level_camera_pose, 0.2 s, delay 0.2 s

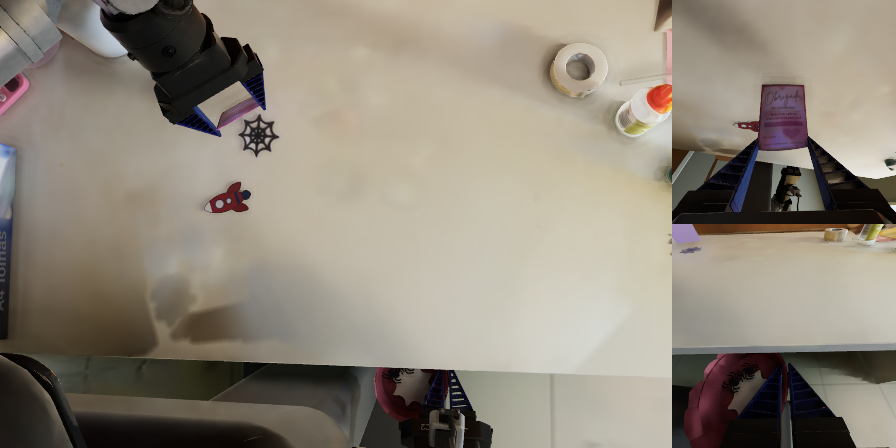R 30 889 -151, 1 53 85, 100 0 -1, 11. L -246 754 204, 17 95 -27, 88 -2 48, 70. Camera 842, -15 99 7, 99 15 0
R508722212501553585600500499011 L438689301517595473588498548070

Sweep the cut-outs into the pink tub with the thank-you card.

R507722212501553585600500499000 L438691301517594472588499548030
